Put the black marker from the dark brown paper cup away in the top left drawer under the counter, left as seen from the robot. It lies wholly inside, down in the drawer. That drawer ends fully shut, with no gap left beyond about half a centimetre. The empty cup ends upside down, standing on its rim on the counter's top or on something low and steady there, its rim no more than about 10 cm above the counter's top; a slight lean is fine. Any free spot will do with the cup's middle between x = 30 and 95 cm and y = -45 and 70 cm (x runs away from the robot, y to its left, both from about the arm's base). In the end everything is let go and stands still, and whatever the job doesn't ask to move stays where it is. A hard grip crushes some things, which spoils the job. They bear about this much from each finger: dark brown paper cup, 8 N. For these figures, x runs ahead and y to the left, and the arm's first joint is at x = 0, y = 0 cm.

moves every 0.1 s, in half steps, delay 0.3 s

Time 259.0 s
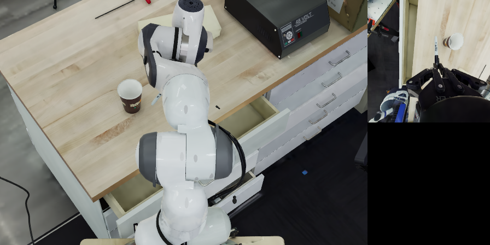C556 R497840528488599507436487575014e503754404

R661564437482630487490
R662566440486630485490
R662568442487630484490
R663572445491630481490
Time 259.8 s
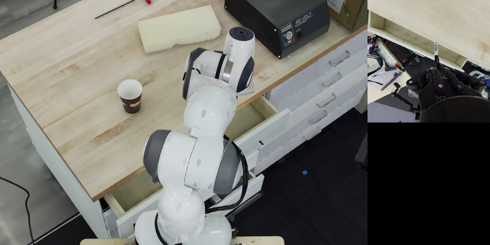C556 R543859508497600498557504582014e506754400

R522502513497516491490
R521498512499510492490
R521498512499508492490
R518498513497506493490
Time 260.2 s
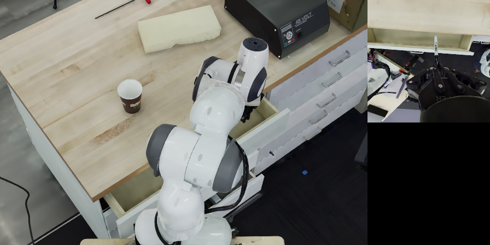C556 R552865504499600496578503563014e508754403

R512498511498504496490
R508500510
R504500505
hold
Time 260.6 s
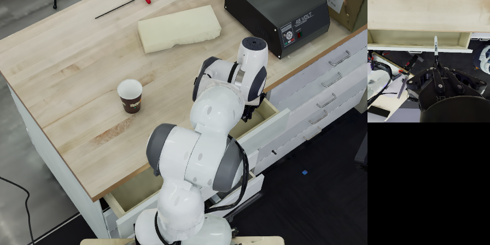C556 R554864504502600496580501560014e508754403

hold
R499498494
R499498494
R499498494
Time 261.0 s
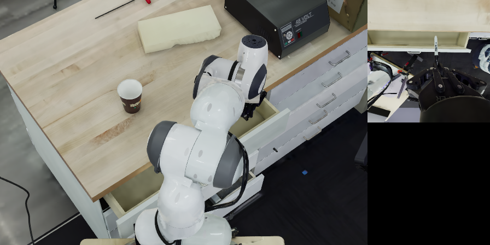C556 R555865506503600495580501560014e508755405

R496498495
R496498495
R496498495
R498496496
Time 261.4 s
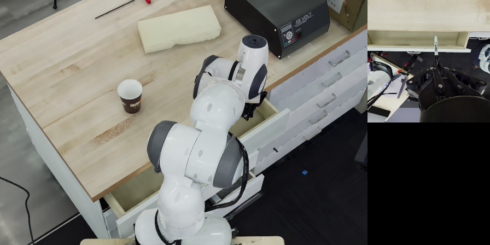C556 R555865506503600495580501559014e508755405

R498496496
R498496499
R498496499
hold
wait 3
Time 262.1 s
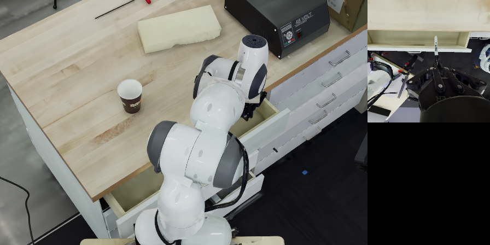C556 R555865505502600495580501559014e508755405

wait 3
R498552499
R498600499503498502490
R499644504507498505490
R499672509510500507490
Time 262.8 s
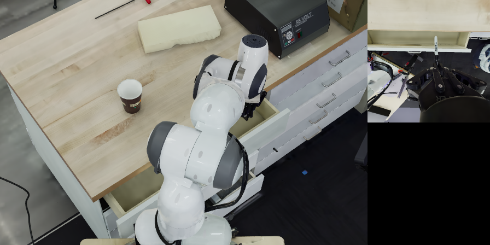C556 R555864505502600495580501559014e508755405

R488664528518500513490
R478648546525500517490
R467624565531500522490
R458608578536502525490
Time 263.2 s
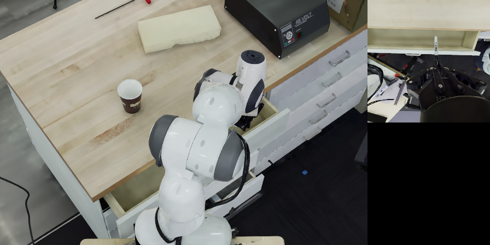C556 R553881505500600497580502560014e509756412

R458600581537502524490
R463598577536502522490
R482596561527502514490
R497594549519502508490
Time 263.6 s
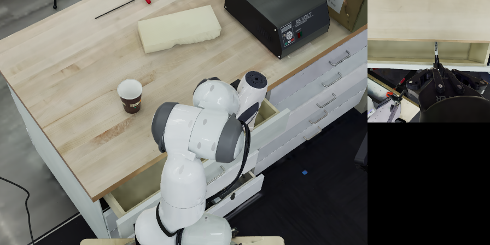C556 R545899513487598513580503560014e510760424

R507594539512504504490
R510592531510504502490
R513580526507504500490
R514568522504504498490
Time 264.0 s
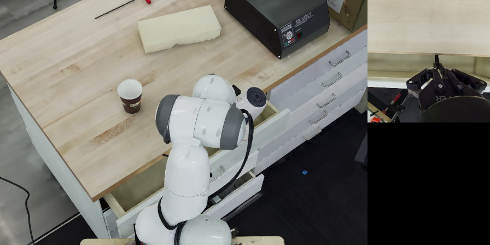C556 R539911521477594525579503562014e512766435

R517548517502506497490
R518532513502506497490
R519522508504506498515
R519516504504506498515
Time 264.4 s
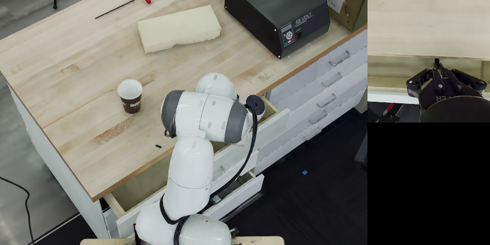C556 R537920523475593527578503562014e515771442

R520516502502506497515
R520516499501506498513
R516516499
R510512500
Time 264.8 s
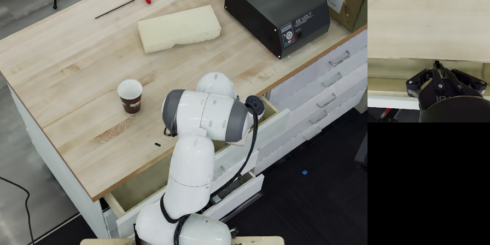C556 R537921525475593528579502562020e515773444

R506508502
R500502503
hold
hold
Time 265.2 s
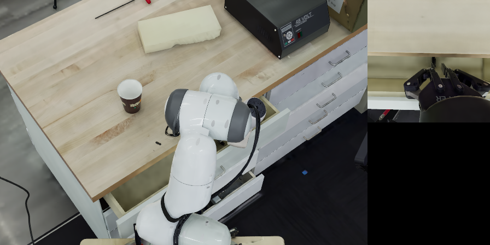C556 R540923524476593529580502560029e517774445

hold
hold
R507466490
R513432482
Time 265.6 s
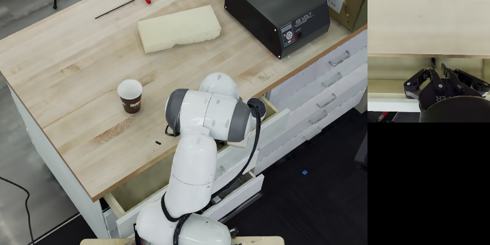C556 R540924525477593529580501560029e517774444

R519402469
R519380455500500503500
R517372437503500507500
R514372424505500511500
R504408432502500511500
R493442444499500509500
